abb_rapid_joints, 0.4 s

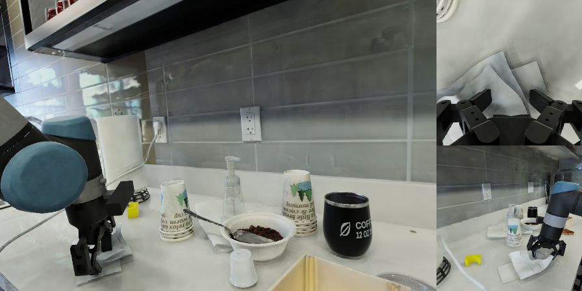R joints -170 -97 150 -152 -82 51, 286 221 14, 13 16 -98, -63 -75 -21, 59. Camera 139 -313 288, 68 72 -10, 72 -69 -7
MoveAbsJ [-169.8,-97.0,150.2,-152.3,-82.4,50.8], vmax, fine, tool0;
g_MoveTo 59.4;

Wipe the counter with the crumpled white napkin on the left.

MoveAbsJ [-164.4,-93.8,147.9,-153.7,-83.4,56.2], vmax, fine, tool0;
g_MoveTo 59.7;
